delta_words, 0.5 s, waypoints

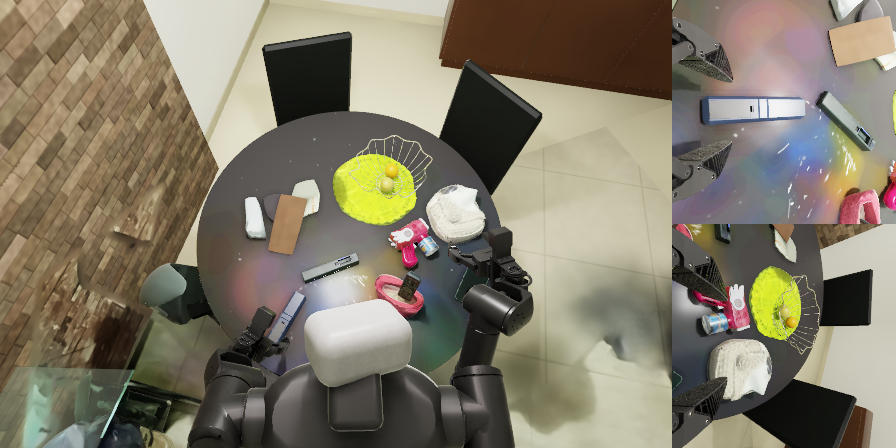R 373 1100 508, -18 58 79, 97 -4 26, 92. L -193 1291 276, 26 85 46, 85 3 -52, 74. Camera 1364, 0 89 45, 100 0 0

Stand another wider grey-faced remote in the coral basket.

L left 5 down 7 near 2 tipnear 1 ccw 3 tipright 1 open 1
